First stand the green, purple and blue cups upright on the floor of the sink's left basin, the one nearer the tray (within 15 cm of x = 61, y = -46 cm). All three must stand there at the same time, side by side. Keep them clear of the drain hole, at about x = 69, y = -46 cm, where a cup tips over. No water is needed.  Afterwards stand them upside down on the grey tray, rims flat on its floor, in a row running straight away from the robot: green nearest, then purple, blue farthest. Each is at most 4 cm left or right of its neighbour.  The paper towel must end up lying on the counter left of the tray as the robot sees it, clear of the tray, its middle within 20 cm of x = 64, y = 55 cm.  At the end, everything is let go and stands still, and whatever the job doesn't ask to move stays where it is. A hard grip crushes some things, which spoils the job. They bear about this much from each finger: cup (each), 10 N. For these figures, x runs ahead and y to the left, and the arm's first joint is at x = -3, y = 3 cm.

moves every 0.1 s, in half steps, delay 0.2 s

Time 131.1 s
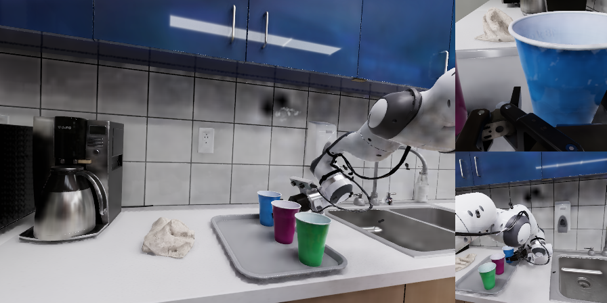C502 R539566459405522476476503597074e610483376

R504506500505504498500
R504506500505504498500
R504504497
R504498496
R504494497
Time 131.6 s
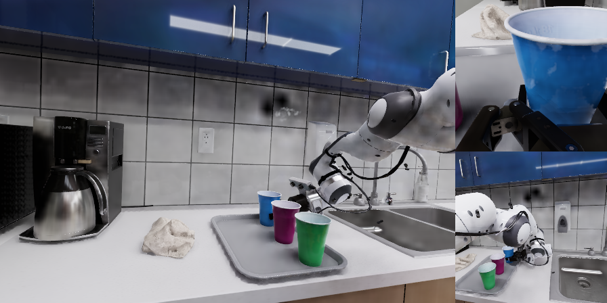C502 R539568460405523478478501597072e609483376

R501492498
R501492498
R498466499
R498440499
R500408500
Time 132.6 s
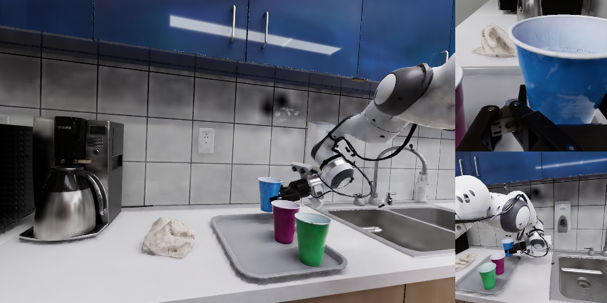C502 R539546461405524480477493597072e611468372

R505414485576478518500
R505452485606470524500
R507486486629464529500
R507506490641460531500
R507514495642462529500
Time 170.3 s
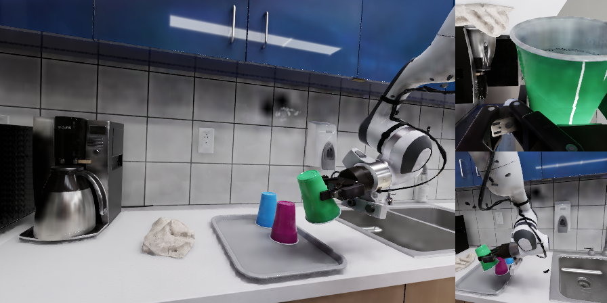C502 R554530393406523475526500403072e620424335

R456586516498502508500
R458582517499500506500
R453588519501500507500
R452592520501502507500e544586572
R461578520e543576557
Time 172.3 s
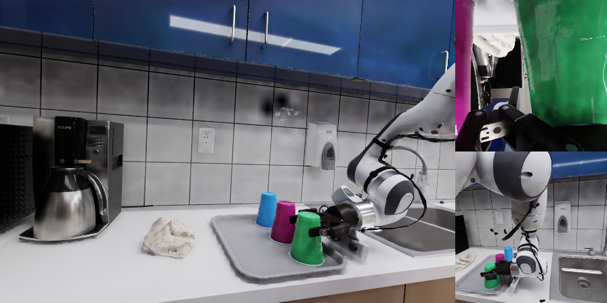C502 R549554398404514475525500403088e636446352

R527498505
R555494512
R580482520
R591468524e539498471
R588458520e541496467
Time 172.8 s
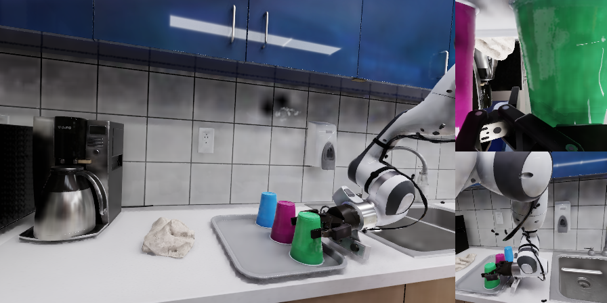C502 R553555399405516475526500403088e637446351

R563460512
R555438510499500506500
R554416509499498506500
R540424505
R529442501e503474472
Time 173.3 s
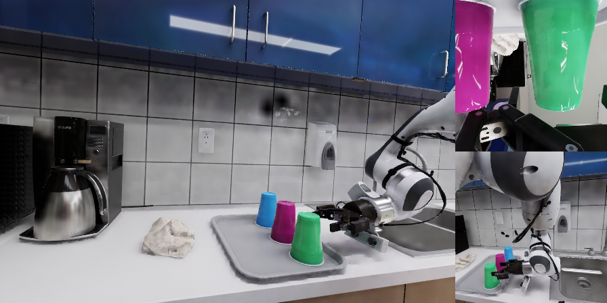C502 R566550403404514476524499403088e642445347

R516462495e501482480
R507474490
R505480489
R505482489
R505484491
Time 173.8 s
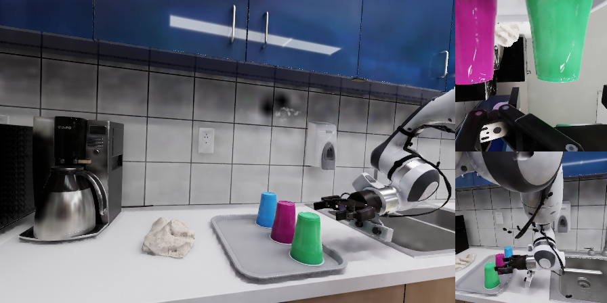C502 R569544404404514476525500403088e643443345

R505488494
R503492495
R500496496
R497498496
R497500496
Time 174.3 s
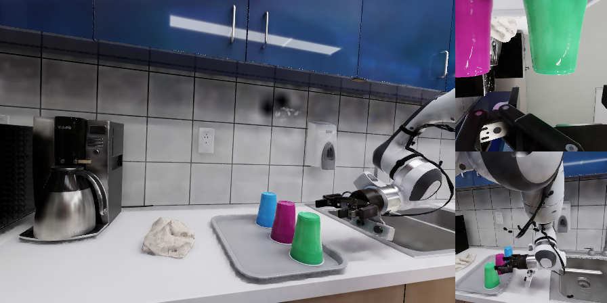C502 R570542403404513475525500403088e643442344

hold
hold
hold
hold
hold
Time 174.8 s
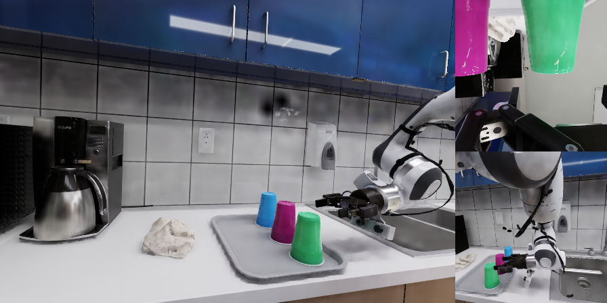C502 R569542403404513475526500403088e643442344

hold
hold
hold
hold
hold
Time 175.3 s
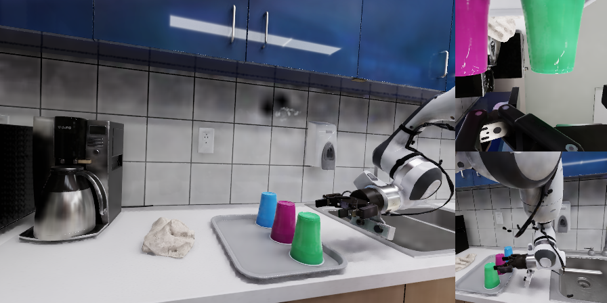C502 R569542403404513475525500403088e643442344

hold
hold
hold
hold
hold
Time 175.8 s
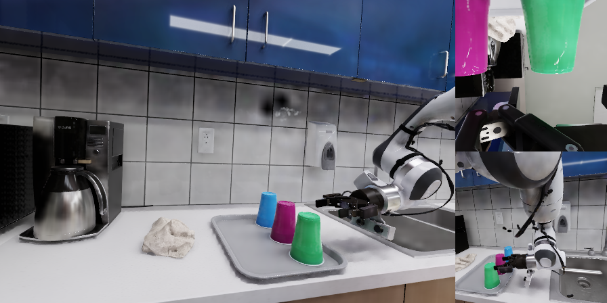C502 R569542403404513475525500403088e643442344

done
